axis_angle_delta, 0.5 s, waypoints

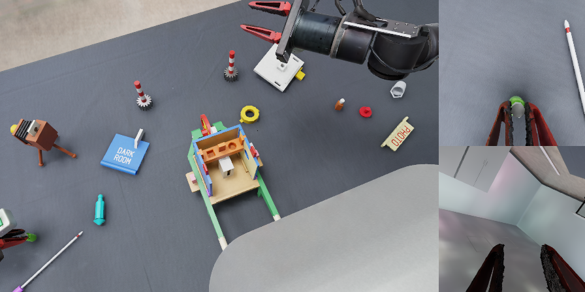R 524 -138 395, 77 62 -16, -61 62 -50, 28. L 442 458 48, 11 -49 -87, -97 -23 0, 11. Camera 169 79 783, 37 -16 -91, -40 -92 0

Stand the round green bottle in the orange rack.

right position: 0.0 0.0 0.0; rotation: -0.75 0.07 -0.66 0.1; gripper: 2.8
left position: -0.5 -1.3 3.5; rotation: -0.65 0.64 -0.42 1.7; gripper: 0.0
